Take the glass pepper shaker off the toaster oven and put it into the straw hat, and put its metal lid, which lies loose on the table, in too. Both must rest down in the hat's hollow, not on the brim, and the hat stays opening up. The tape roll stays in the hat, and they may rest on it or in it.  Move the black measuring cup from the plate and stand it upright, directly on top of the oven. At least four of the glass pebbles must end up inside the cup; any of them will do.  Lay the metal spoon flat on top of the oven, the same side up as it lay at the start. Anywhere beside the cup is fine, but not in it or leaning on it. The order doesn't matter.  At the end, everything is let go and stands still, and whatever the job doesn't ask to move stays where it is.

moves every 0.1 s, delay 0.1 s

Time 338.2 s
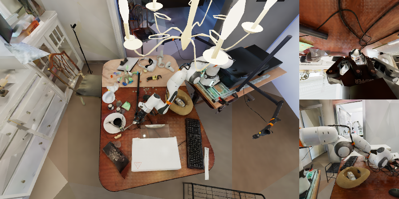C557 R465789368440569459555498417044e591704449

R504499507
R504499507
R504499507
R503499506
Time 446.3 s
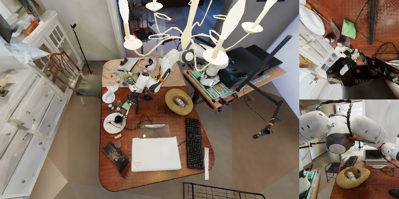C557 R453766406455582465589535470043e581681480

R498493503507500499490
R499494501506502499490
R500495499505503498490
R501497497503504498490
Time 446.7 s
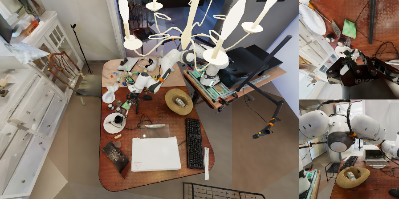C557 R453764405456584468589535471043e581680478

R503499496501505498490
R503500496500505498490
R504501496500506498490
R504501496499506498490
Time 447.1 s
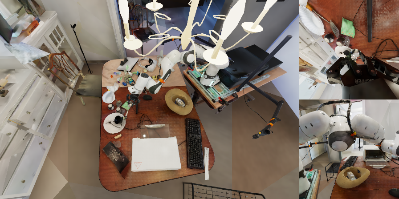C557 R454764403457585470588533467043e581680475

R504501495499506498490
R503500494498506498490
R503500494498506498490
R502500493497506498490
